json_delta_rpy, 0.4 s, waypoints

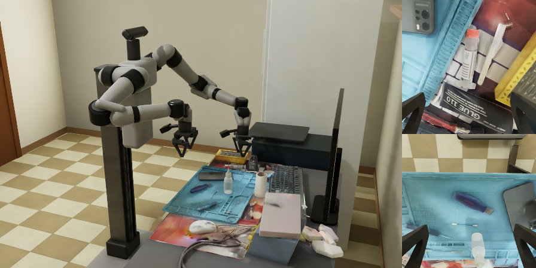R 305 -175 184, 1 2 -100, 0 100 2, 89. L 475 115 83, -1 -17 -99, -45 88 -15, 89. Camera 900 -1663 843, -31 89 -34, 94 33 0

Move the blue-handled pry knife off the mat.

{"left": {"position": {"x": -7.5, "y": -15.1, "z": -21.2}, "rotation": {"roll": 9.6, "pitch": -0.9, "yaw": -6.5}}}
